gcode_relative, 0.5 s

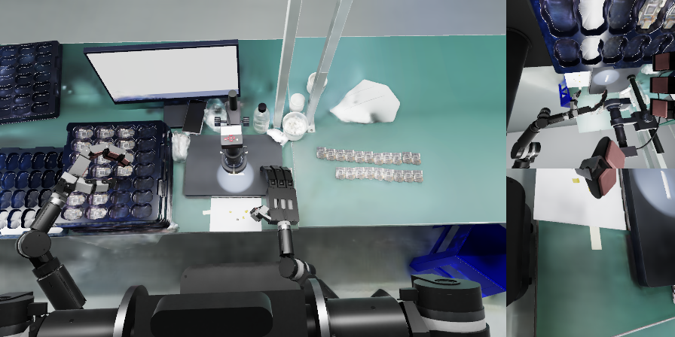R 434 -112 40, 51 82 -27, 61 -56 -56, 117, tips -36 85 167, 68 209 226, 67 236 200, 67 255 168. L 459 359 331, 25 -88 40, -61 18 77, 86, tips -26 -96 161, 0 -184 190, -5 -210 167, -5 -228 136. Camera 60 -48 1466, 34 -2 -94, -4 -100 1

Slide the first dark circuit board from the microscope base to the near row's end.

T1 G91 G1 X-0.1 Y-4.4 Z2.0
T2 G91 G1 X0.0 Y0.0 Z0.0 A0.0 B0.0 C0.0 S85.9
